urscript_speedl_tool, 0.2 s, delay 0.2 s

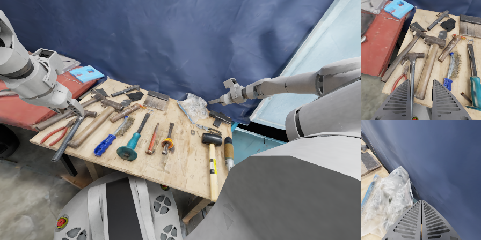R 321 518 748, -39 76 52, 80 0 60, 0. L -298 422 388, -2 91 42, 100 0 4, 55. Base. Head -27 47. Camera 577, 16 68 71, 97 -23 0

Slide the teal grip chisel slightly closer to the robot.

speedl(in_tool([-0.014, -0.024, 0.028, 0.01, 0.00, 0.00]), a=5) # right
rq_move(255) # right
speedl(in_tool([0.000, 0.000, 0.000, 0.00, 0.00, 0.00]), a=5) # left
rq_move(138) # left
set_base([0.000, 0.000, 0.00])
set_head([0.00, 0.00])
